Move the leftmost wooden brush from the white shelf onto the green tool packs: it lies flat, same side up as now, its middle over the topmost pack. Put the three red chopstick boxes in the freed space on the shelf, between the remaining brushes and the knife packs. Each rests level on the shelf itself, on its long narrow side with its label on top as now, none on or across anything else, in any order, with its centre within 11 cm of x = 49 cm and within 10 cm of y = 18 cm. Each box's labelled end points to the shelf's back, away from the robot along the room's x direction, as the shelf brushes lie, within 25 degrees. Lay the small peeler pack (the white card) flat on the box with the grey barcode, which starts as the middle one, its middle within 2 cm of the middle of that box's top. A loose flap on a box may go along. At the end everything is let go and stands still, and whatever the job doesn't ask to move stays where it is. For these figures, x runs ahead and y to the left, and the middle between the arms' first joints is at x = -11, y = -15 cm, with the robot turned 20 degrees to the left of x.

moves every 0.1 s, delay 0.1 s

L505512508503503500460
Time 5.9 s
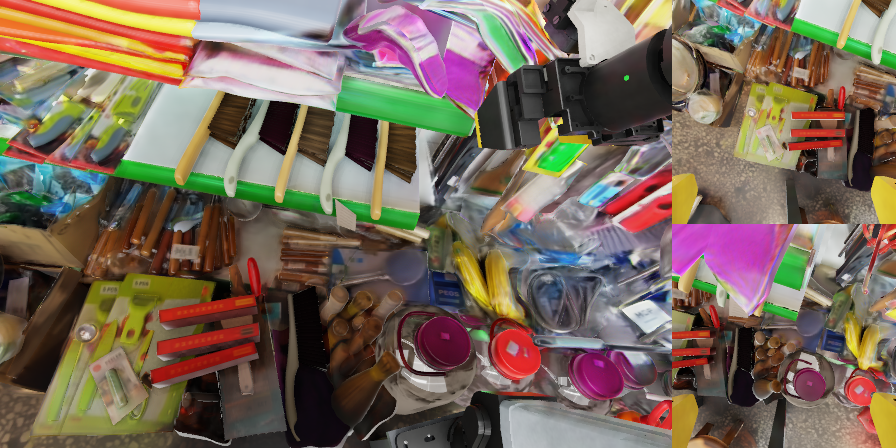C556 R558558323487588545598503521093 L425559292491588548597498522093

L509524516506505500460
L509520515506505501468
L511513520511506502486
L512510526516507502493
L515519527516509501500
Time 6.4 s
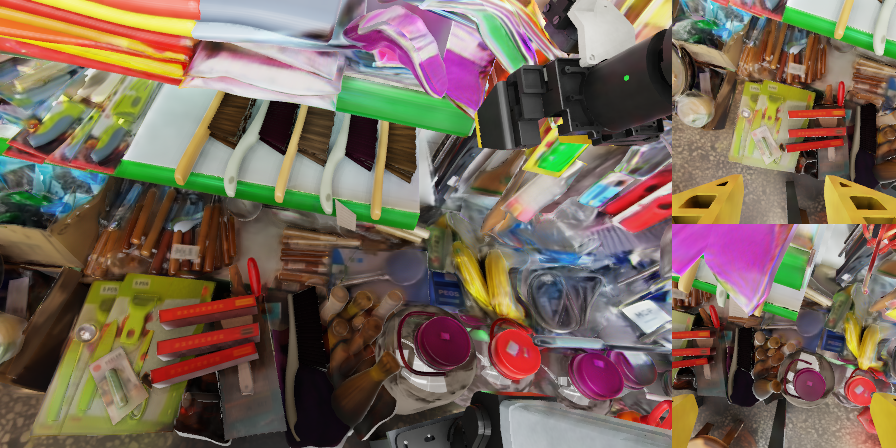C556 R558558323487588545598503521093 L428572296494587548599498517041

L512511524514507501500
L513509528516508501500
L514510531518509501500
L517518532518510500500
L514509527515508500500
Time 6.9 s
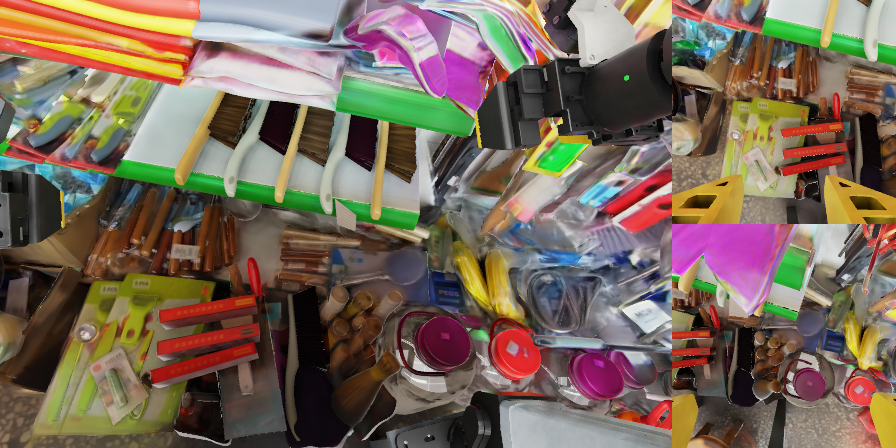C556 R558558323487588545598503521093 L432584302497583555600497509041

L514505530516509500500
L515506534518509501500
L517517535517510500500
L514512529514509500500
L513510533514509500500
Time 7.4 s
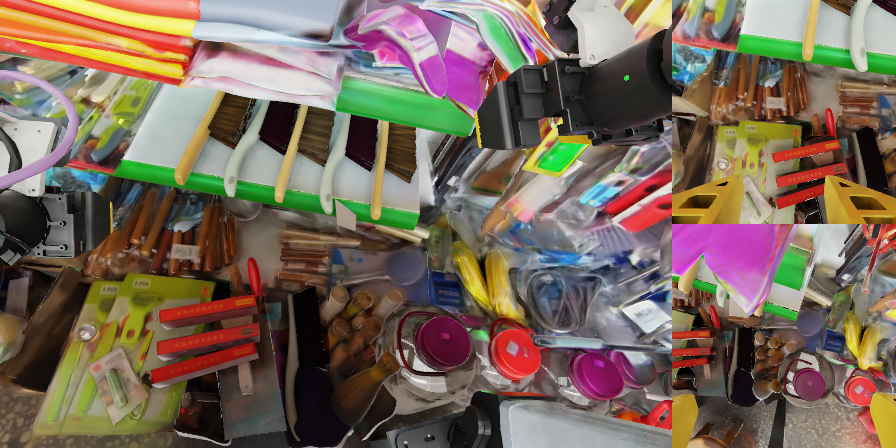C556 R558558323487588545598503521093 L437596310502577564600497500041

L514510537515509500500
L517518539514510500500
L514512532512509500500
L513507535512508501500
L513505540513508501500
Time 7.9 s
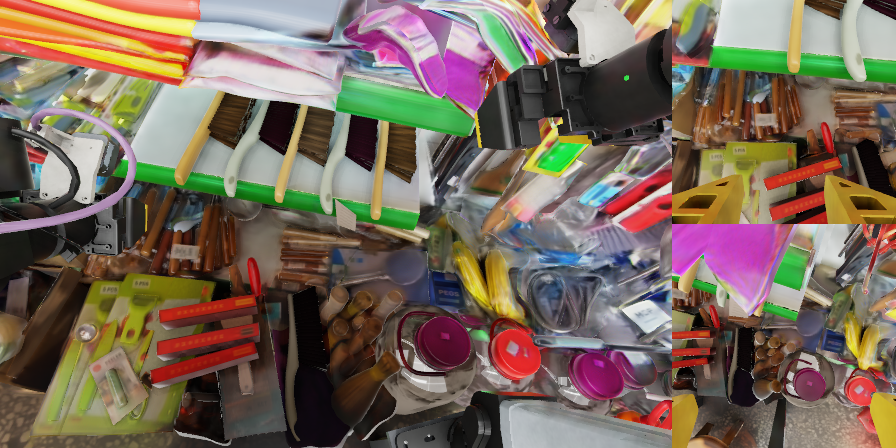C556 R558558323487588545598503521093 L440605319506572569600497494041

L515512544512508501500
L512508534510507500500
L511502537510505500500
L510498543510505500500
L511501549509504500500
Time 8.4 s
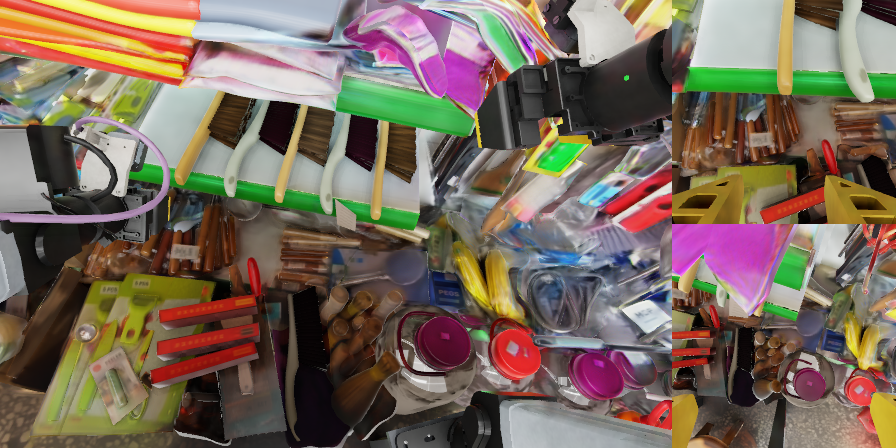C556 R558558323487588545598503521093 L442614330510569572599498489041

L509495543509503500500
L507491539509502500500
L505489535509501500500
L504492534507501500500
L504494529506500500500
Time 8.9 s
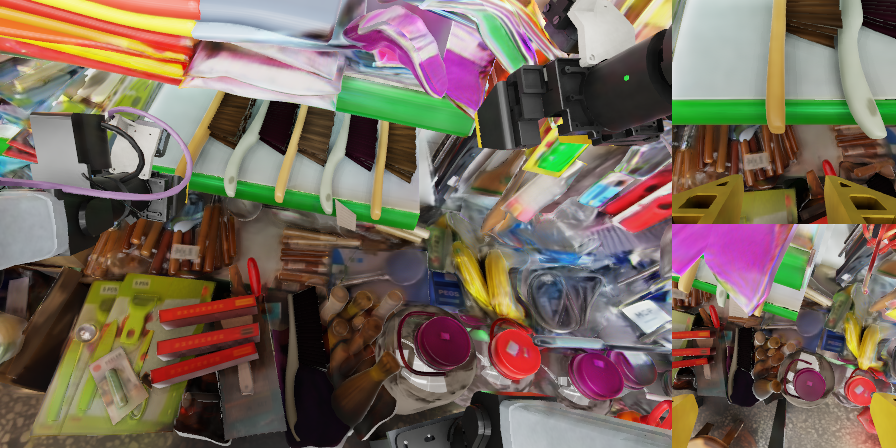C556 R558558323487588545598503521093 L445619342512567573599499485041

L504494526505500500500
L503492523505500500500
L502492522505500500500
L502492520505500500500
L503493520505500500500
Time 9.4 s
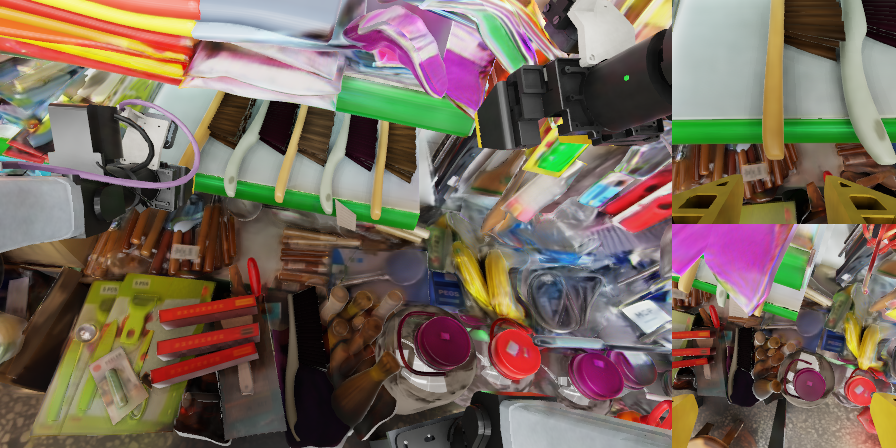C556 R558558323487588545598503521093 L446620347513566574599498484041

L503494520505500500500
L503493518505500500500
L502491515505499500500
L501490513505499500500
L501490513505499501500
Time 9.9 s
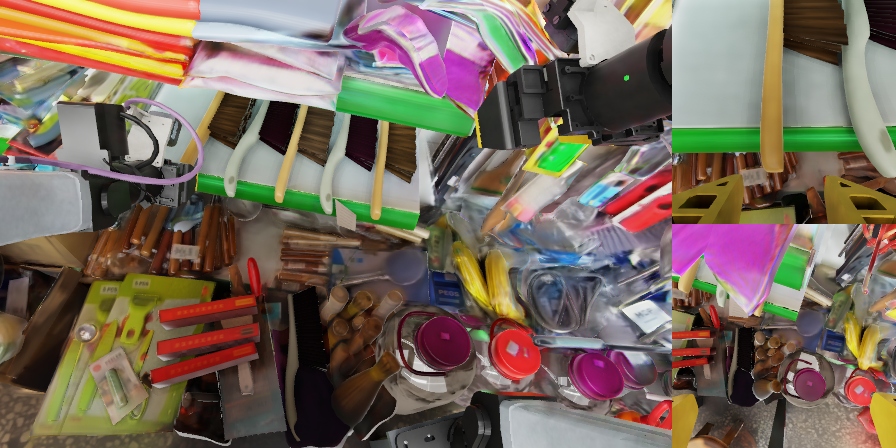C556 R558558323487588545598503521093 L446621350513566574599498484041

L501490512505500501500
L501490512505500501500
L501491510504500500500
L500495506
L500498503
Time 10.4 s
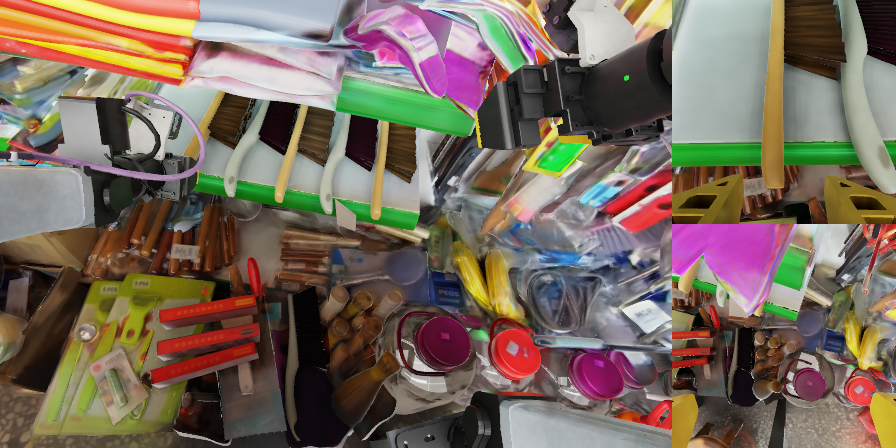C556 R558558323487588545598503521093 L446619353513563577599499484041

hold
hold
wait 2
L497509508
L495516515501501500500
L495516514
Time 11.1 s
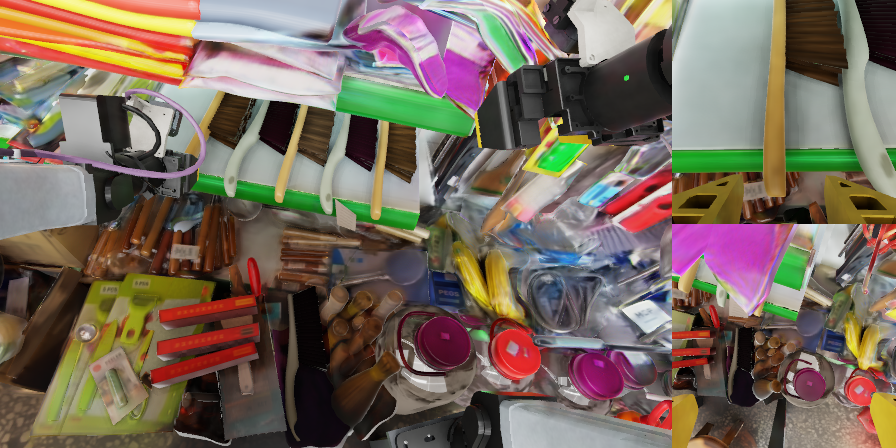C556 R558558323487588545598503521093 L446620354513563577599499485041

L496516512
L498510512
L498507514503501500500
L498506510
L498506508
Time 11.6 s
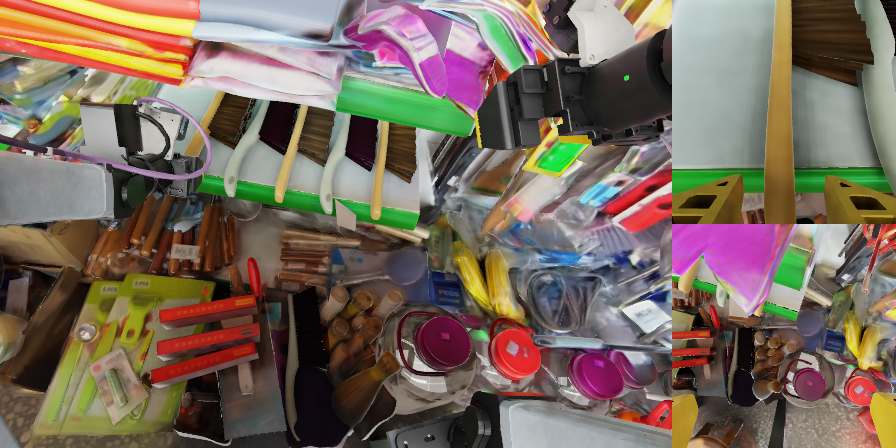C556 R558558323487588545598503521093 L446627359513563577599499485041

L498505507
L499506507
L499506505
L499507505
L499507505
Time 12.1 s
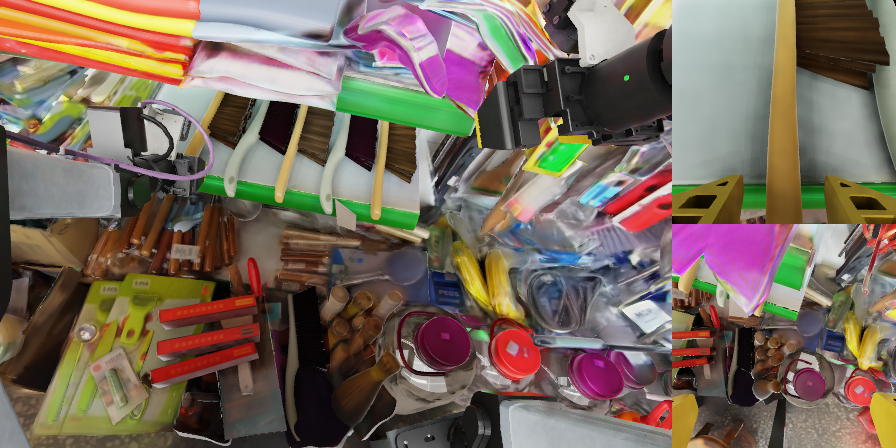C556 R558558323487588545598503521093 L445630362513563577599499485041

L499504504
L499502502
hold
hold
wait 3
L500501500500501500460
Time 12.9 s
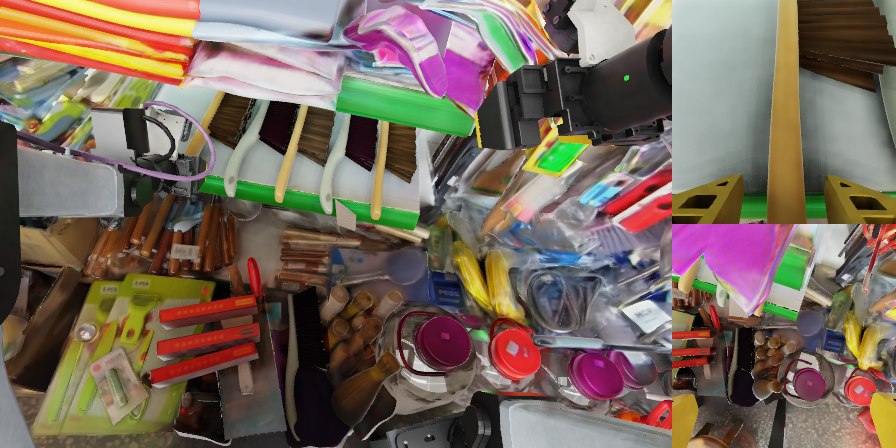C556 R558558323487588545598503521093 L445631363513562577599499485041

L500501500500501500460
L501500500500501500483
L501500499500501500483
L501500499500501500483
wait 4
L501489495504501499490
L500479490509501498490
L497474476510500498490
L494469464509500498490
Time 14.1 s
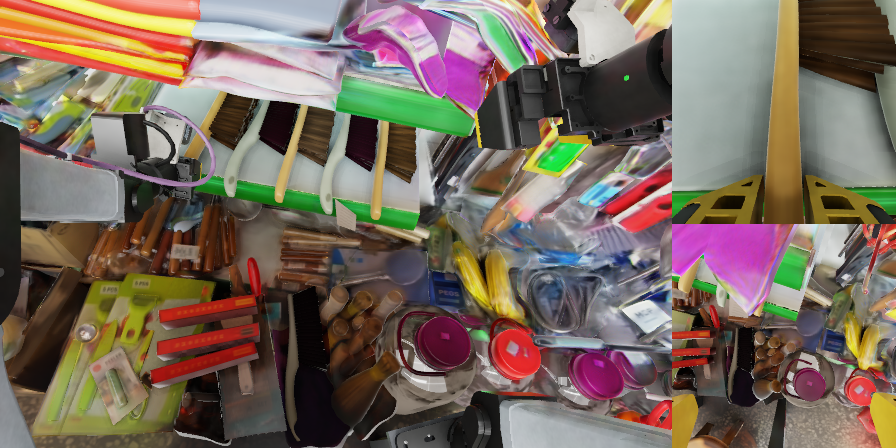C556 R558558323487588545598503521093 L446631361514560579599499483018

L490465464509499499490
L488463466509499499490
L489462467510499500490
L489460466511500500490
L492461480512500500490
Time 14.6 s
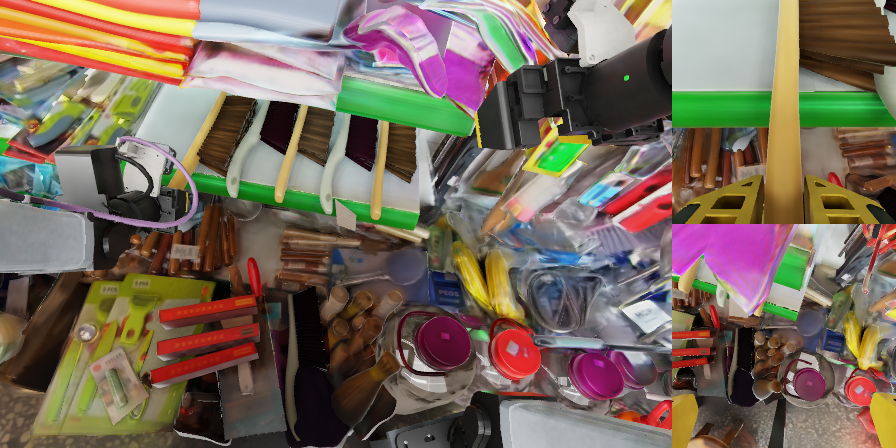C556 R558558323487588545598503521093 L444630343514562577599497484018

L490462481512501501490
L488465477512502501490
L486466466510503501490
L489468477510502501490
L487471479509505501490
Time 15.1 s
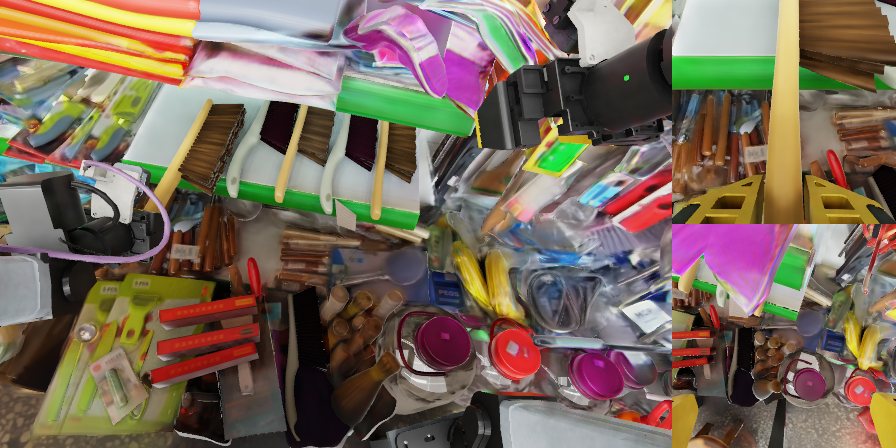C556 R558558323487588545598503521093 L439626330514560579599497484018

L485478475507508500490
L479484465504510500490
L487486472503509500490
L489488473503512500490
L488491472502516500490
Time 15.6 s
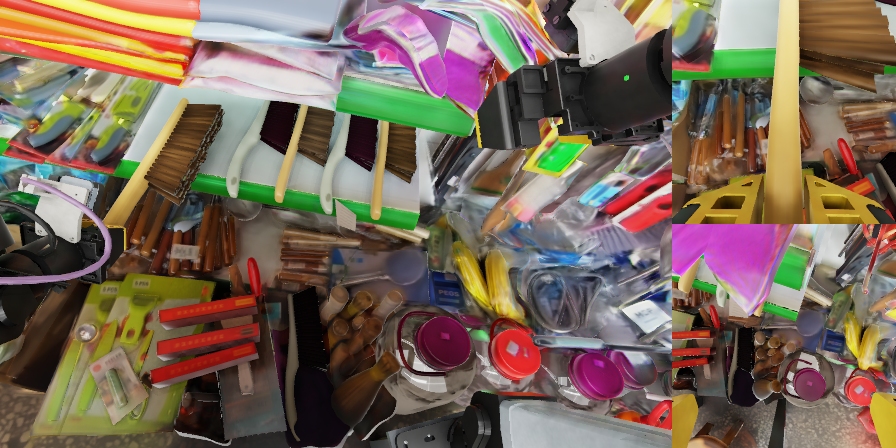C556 R558558323487588545598503521093 L430622321517558580598499480018

L481493467501518500490
L486490476501514500490
L488488479502517499490
L488492477501519498490
L483497470500520496490
